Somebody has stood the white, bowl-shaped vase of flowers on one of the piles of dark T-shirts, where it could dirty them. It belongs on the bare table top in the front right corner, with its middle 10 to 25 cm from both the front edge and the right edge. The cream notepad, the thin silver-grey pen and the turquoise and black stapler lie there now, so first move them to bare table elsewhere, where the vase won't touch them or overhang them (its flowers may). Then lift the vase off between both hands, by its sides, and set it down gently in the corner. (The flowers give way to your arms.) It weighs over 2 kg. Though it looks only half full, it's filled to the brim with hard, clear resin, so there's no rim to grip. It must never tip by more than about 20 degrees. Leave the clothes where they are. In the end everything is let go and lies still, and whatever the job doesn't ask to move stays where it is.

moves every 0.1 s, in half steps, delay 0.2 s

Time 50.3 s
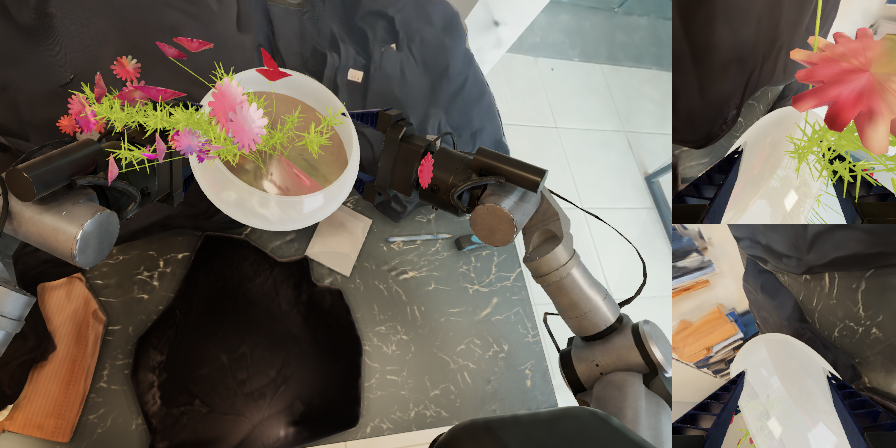C562 R554674366434548558509581442088e645646274 L500674357545548575491419558087e445649243

R547484475e538506463 L586488482503508495500
R548484477501502506500e535506460 L586484482505510497500
R551482474501504506500 L590484481505510497500
R549486475501504504500 L586484480503510495500
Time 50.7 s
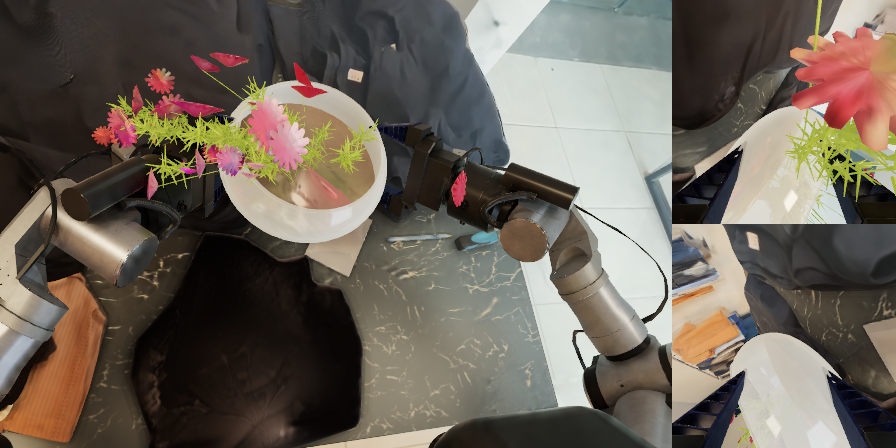C562 R566673361436548559508581442088e653645267 L512674354547548574492419558087e447651245

R547484475501504504500 L586484480503510495500
R551484472501504506500 L588484479505510495500
R549486473501504506500 L585484478505510495500
R549488473501506504500 L585484478503510495500
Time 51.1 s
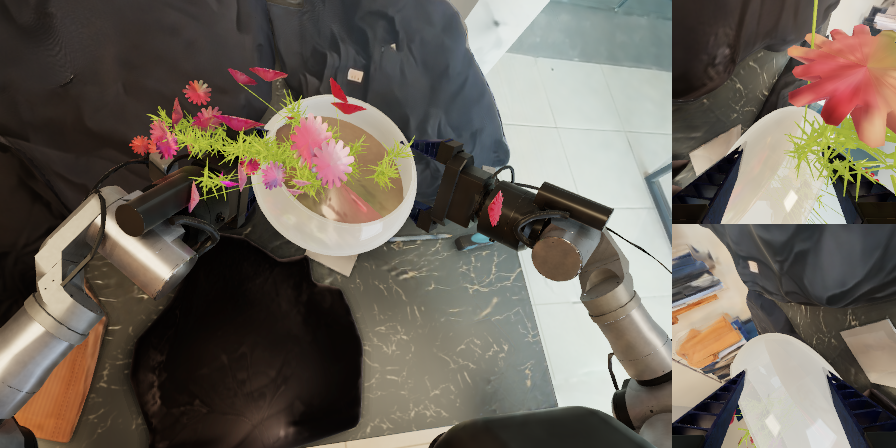C562 R580673356438549562506581442088e661642258 L525674351549548572494419558087e452654248

R553486472503506503500 L589482477505510495500
R551486472503504503500e524498448 L587482476505512495500
R550488469501506504500e521498447 L584484474503512495500
R551488466501506504500 L586482474503512495500
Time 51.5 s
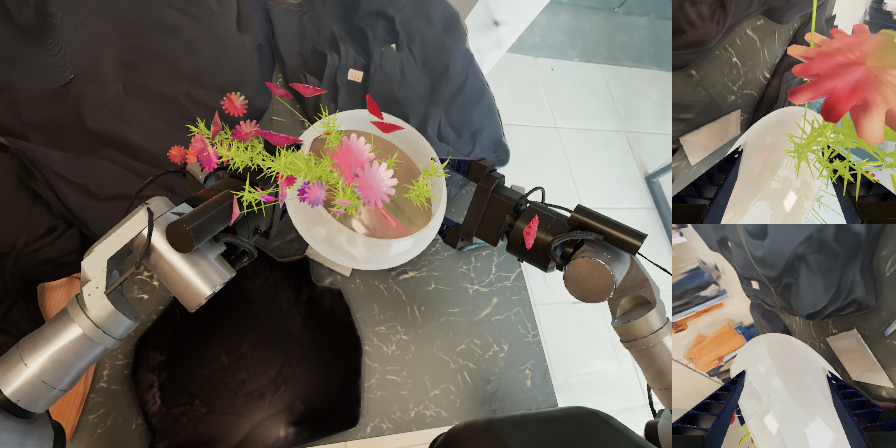C562 R592674350441548564504581442088e668639248 L538674348552549570497419559087e457658251

R549490467501506504500 L584482472505512495500
R549490467501506504500 L583482470505512495500
R550490462501506504500 L585482468502512493500
R548492463499506502500 L583484468502512493500
